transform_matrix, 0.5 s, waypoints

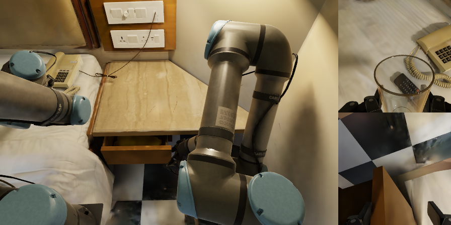R 328 -32 -109, 13 62 -78, -93 35 12, 87. L 455 447 190, 44 45 -78, 82 -56 14, 62. Camera -131 -32 762, 64 -2 -76, -5 -100 -2
right matrix: -0.343 -0.929 0.135 0.328 -0.706 0.350 0.616 -0.032 -0.620 0.117 -0.776 -0.109; gripper: 0.087
left matrix: 0.372 0.818 0.438 0.455 0.700 -0.557 0.446 0.447 0.609 0.141 -0.780 0.190; gripper: 0.062

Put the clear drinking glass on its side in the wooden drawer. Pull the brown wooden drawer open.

right matrix: -0.381 -0.923 0.053 0.297 -0.759 0.345 0.552 -0.032 -0.528 0.170 -0.832 -0.086
left matrix: 0.254 0.954 0.162 0.382 0.959 -0.270 0.085 0.313 0.125 0.134 -0.983 0.180; gripper: 0.023
